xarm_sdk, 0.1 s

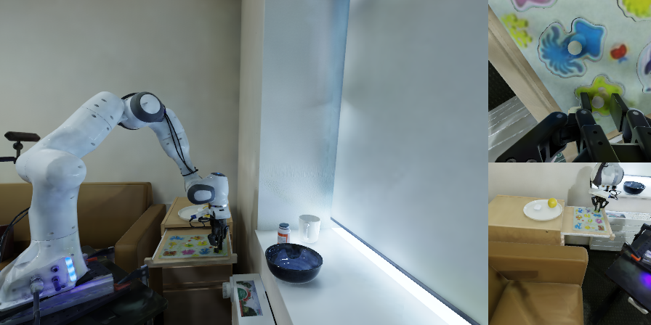R 545 -130 -22, -1 3 -100, 98 19 0, 27. Camera -204 -851 506, 79 60 -13, 61 -79 0
arm.set_servo_cartesian([545.0, -130.0, -22.1, -179.9, -1.5, 100.8])
arm.set_gripper_position(264)

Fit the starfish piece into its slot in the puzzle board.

arm.set_servo_cartesian([545.0, -127.8, -0.1, -179.7, -1.5, 101.4])
arm.set_gripper_position(265)
